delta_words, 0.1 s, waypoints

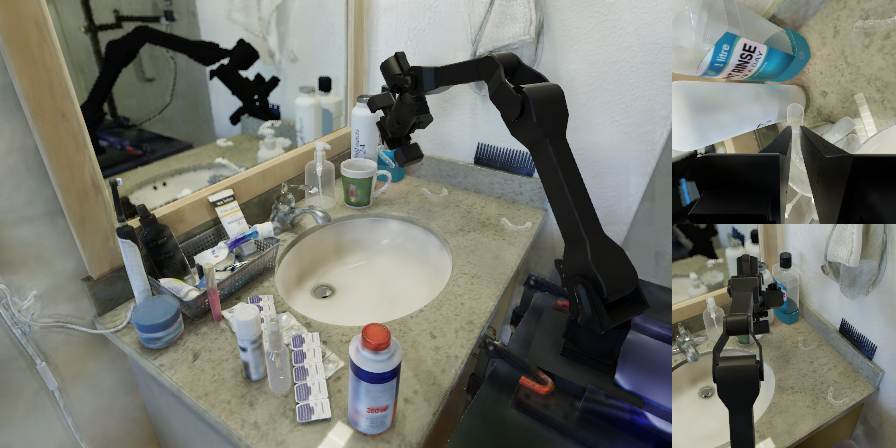R 124 338 965, -17 76 63, 40 64 -66, 5. Camera 496, 0 51 86, 100 0 0

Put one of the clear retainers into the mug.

R left 70 up 27 near 13 tipaway 1 ccw 1 tipleft 10 close 5
